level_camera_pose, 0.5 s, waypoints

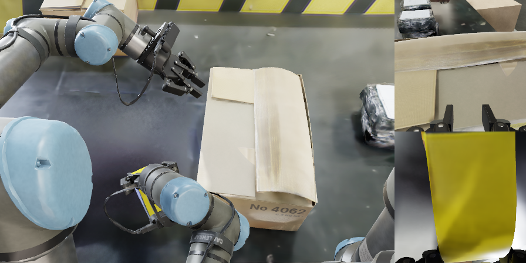R -122 719 397, -40 73 56, -86 -9 -50, 56. L 23 602 589, 80 57 -20, -24 -1 -97, 36. Camera 855, 3 80 60, 100 -3 0
R469680349460573556414491450056 L506650397580557480476499403036

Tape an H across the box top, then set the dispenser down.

R470685350462573557412491453016 L506650397580557480476500403036
